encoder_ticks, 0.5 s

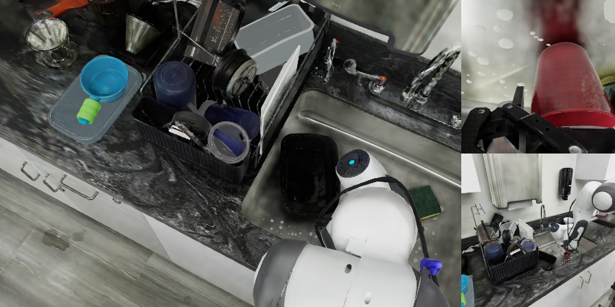R joints 2 58 -15 -97 -47 150 124, 619 -215 -95, 1 -57 -82, 100 2 0, 84. Camera 220 101 1000, 38 12 -92, 32 -95 0
2071,2713,1876,948,1511,3749,3455,84

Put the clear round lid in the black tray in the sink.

2071,2707,1879,943,1517,3748,3451,84
